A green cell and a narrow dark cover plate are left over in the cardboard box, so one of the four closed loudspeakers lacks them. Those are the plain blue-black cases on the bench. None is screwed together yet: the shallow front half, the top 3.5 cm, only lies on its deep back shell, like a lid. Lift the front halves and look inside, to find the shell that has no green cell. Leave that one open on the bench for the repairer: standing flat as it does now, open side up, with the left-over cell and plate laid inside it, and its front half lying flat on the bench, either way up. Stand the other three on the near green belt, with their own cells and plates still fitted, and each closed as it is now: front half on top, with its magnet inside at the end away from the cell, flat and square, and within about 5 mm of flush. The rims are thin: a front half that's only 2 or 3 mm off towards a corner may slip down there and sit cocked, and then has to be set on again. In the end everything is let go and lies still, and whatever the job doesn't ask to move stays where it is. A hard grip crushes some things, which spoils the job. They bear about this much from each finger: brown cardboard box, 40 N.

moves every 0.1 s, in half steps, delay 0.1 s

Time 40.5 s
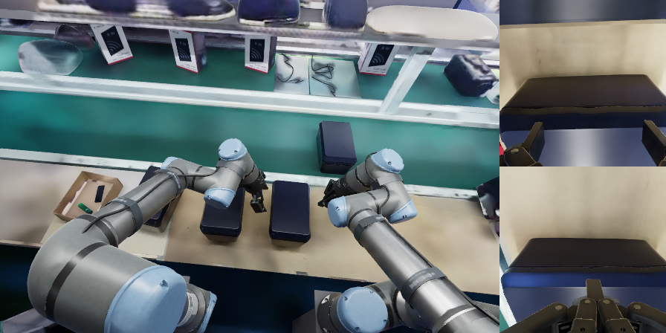C555 R568721357463593504489500401000 L518724363537593496511500599088

R498524498 L506524499
R496526500 L506524499
R494528504 L506526501
R492534505 L506532503
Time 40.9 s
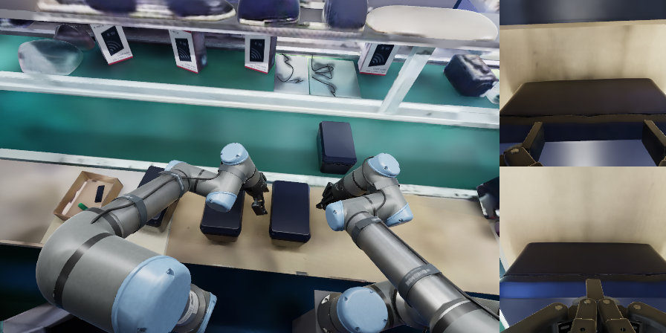C555 R567725357463593505488500401000 L520729362537593496511500599088

R494534504 L506532503
R492534503 L506532501
R492534501 L508532499
R492528499 L508528499
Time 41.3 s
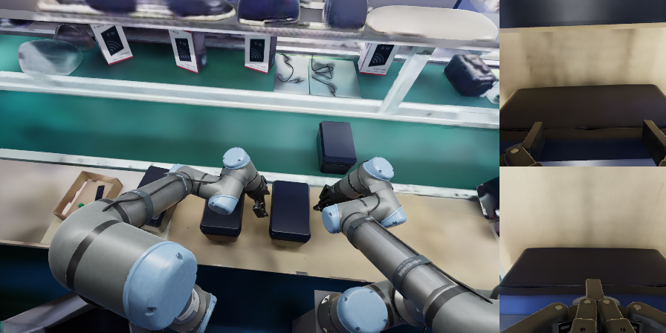C555 R566731358463593505488500401000 L521735363537593496511500599088

R494524499 L506524499
R492514501 L506514499
R492508501 L508506499
R492502501 L508500499
